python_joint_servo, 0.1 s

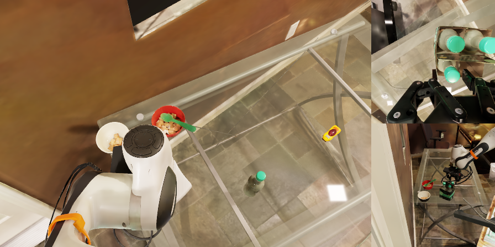R joints -2 -4 -2 -143 -2 139 88, 469 -30 164, 1 1 -100, 100 1 1, 52. Camera 266 -104 958, 45 1 -89, 2 -100 -1
arm.servo_j([-0.028, -0.079, -0.036, -2.487, -0.030, 2.429, 1.533])
arm.gripper.move(0.052)

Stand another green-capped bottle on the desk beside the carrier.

arm.servo_j([-0.028, -0.045, -0.038, -2.473, -0.029, 2.441, 1.531])
